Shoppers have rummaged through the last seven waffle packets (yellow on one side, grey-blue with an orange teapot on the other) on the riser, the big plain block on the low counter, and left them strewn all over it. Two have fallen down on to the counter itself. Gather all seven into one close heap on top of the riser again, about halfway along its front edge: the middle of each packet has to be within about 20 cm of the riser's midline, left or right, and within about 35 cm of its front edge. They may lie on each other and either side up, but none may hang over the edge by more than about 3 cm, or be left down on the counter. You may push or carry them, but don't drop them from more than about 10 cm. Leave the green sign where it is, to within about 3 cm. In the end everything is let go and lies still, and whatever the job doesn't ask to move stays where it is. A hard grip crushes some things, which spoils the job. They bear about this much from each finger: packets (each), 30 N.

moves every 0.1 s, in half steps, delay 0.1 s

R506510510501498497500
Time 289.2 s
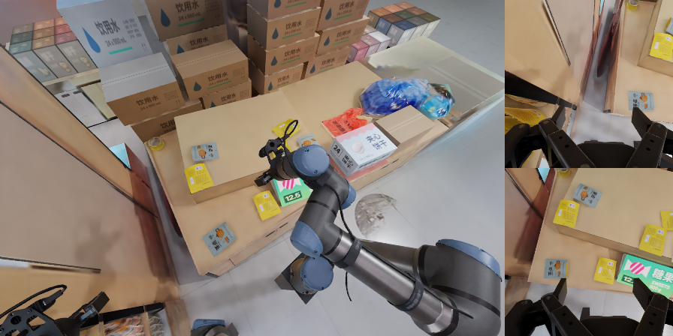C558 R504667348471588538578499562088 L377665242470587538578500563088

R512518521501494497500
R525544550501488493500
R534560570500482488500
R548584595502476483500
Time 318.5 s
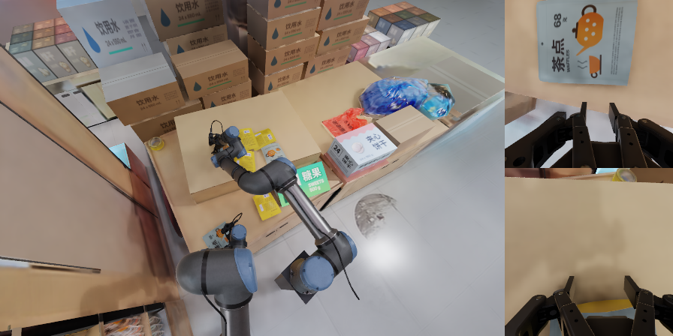C558 R416791468443580519494473596069 L460826309482598498576515563032

R489432476488512500500 L501500502
R494436448472532499500
R501452428461548499500 L501500502501502497500
R514474398444570499495
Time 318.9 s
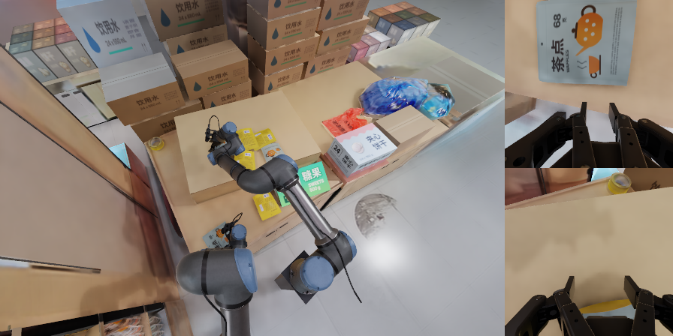C558 R415780462446582517506484598069 L460826310482598498576515563032

R522484387437584498495 L498500501
R528490377434594496492 L499498503
R528488377434596493500
R529490374438598491493 L501500502
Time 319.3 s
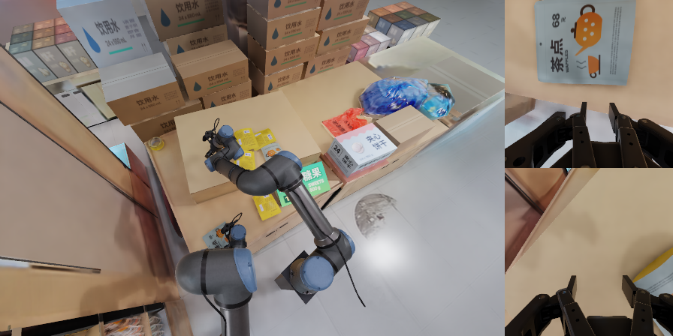C558 R419776442455589510556519581062 L460826310483599499577514562032

R529496374441600489500 L502500503
R527500375444602485494
R527504375446602484500
R524516379451604482494 L500500500
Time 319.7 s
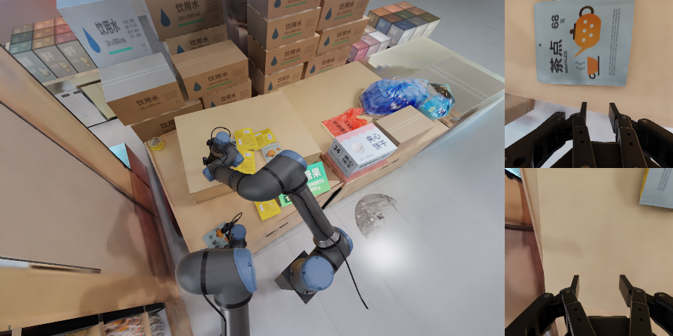C558 R424775419465594501592534520055 L460825310483599499577514562032

R523528382454604480500 L501500502502502499500
R518552392457604476494
R516570397459606475500
R510584403461606471494
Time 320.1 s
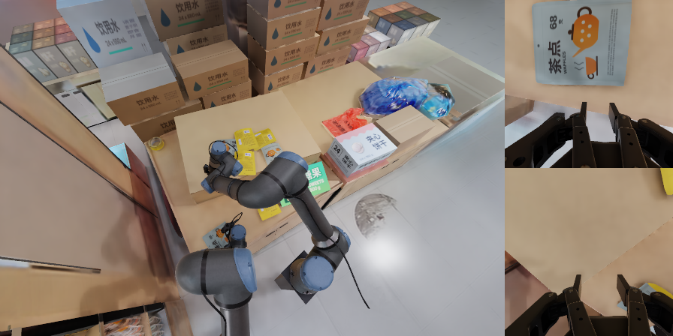C558 R428781398476597493585518451049 L460825310484599500578513562032

R512594402465608469500
R509592406468606467494 L499500503
R511588405471608464500
R511586405474608462494
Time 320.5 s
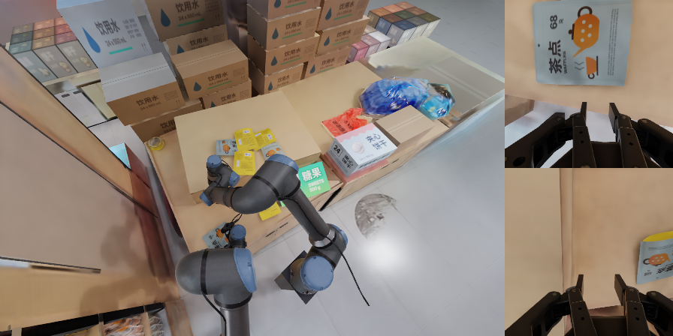C558 R429796381487598484535490407043 L460825311484599500577513562032

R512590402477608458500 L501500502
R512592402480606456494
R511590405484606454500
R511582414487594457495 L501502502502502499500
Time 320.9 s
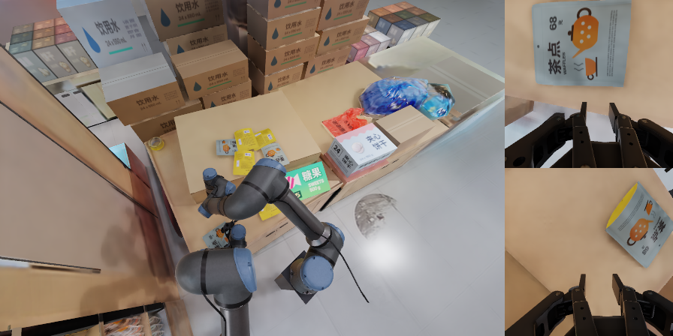C558 R430812364499597475464477410037 L460825311484599500577513562032

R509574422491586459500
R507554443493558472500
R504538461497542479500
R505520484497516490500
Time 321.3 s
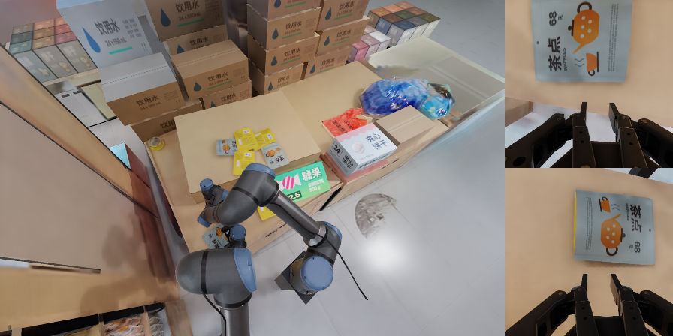C558 R431823351507595469422486439033 L460826311484599501578512561032

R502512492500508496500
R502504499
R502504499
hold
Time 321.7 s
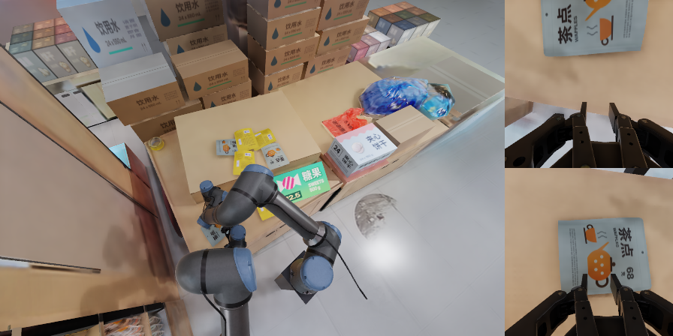C558 R432825350508595468418488444033 L460826311484599501578512561032

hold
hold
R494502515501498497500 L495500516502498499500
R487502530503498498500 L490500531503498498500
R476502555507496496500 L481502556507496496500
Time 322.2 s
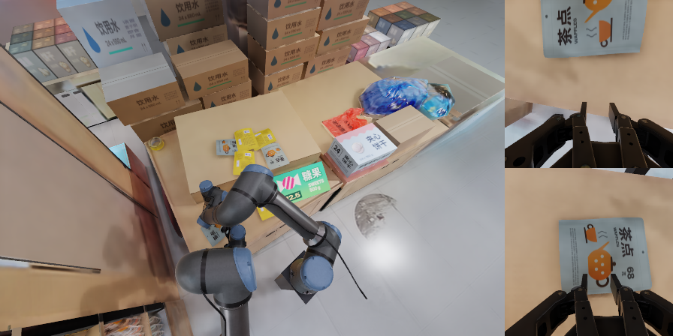C558 R431825351509595469418489443033 L460825313484599501578511562032

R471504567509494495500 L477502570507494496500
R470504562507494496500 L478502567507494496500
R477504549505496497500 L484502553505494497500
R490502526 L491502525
